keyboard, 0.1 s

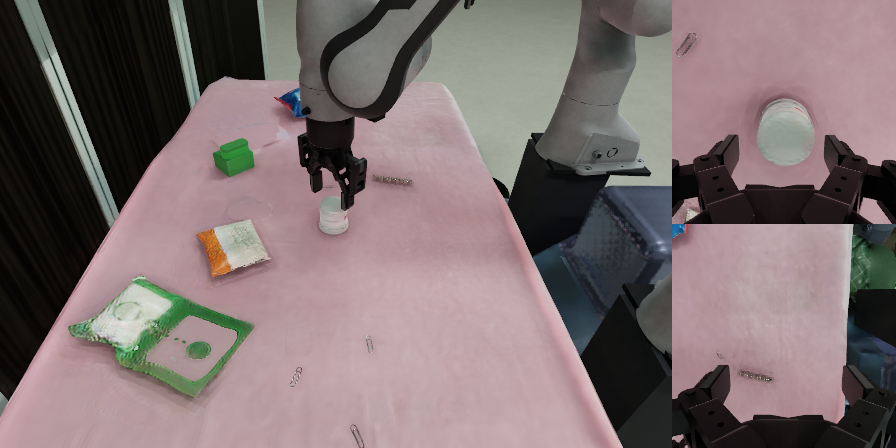R 202 196 891, -2 100 1, 100 2 -5, 85. L -7 435 610, 1 100 0, 70 -1 -71, 66. Camera 507, 0 64 77, 100 0 0

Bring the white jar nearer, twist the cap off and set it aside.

L> f1
